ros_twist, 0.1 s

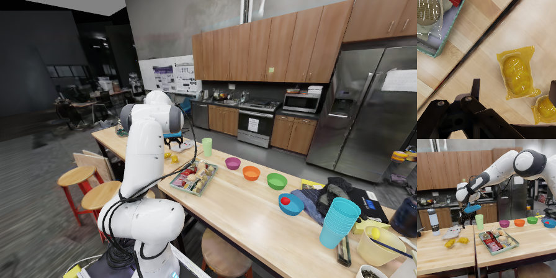R 548 417 157, 2 1 -100, -57 82 0, 73. Camera -127 -335 701, 75 49 -44, 52 -85 -5

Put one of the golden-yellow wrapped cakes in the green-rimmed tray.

twist: {linear: {x: 0.021, y: 0.083, z: -0.012}, angular: {x: -0.01, y: -0.01, z: 0.13}}
gripper: {position: 0.074}
